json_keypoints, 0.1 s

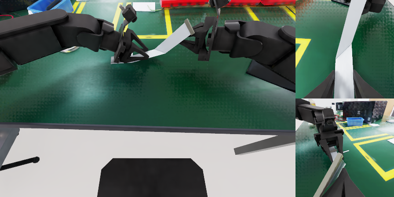R 550 -59 83, 32 92 -22, 94 -33 -1, 0. L 557 37 26, 7 -87 -48, -100 -8 0, 31. Base. Camera 220 27 321, 50 0 -87, 0 -100 0
{"right": {"points": [511.4, -169.2, 109.7, 540.4, -55.5, 83.0, 559.3, -62.1, 82.8]}, "left": {"points": [548.4, 141.5, 83.6, 531.5, 34.5, 25.9, 582.7, 38.8, 25.8]}, "base": [0.0, 0.0, 0.000]}

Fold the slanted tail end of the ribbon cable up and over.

{"right": {"points": [508.3, -166.3, 113.1, 537.6, -52.6, 86.1, 556.5, -59.3, 86.0]}, "left": {"points": [549.7, 140.2, 86.5, 535.8, 34.5, 26.6, 582.7, 38.7, 26.8]}}
